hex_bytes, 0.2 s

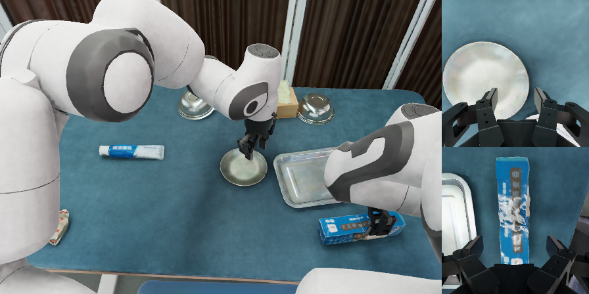R 318 722 389, 1 100 0, 13 0 -99, 85. L 89 771 625, 1 100 -3, 70 1 72, 50. Camera 819, -1 77 64, 100 2 0

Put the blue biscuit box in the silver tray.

80D8068CD8008008000007FE7E78678057F87E9697
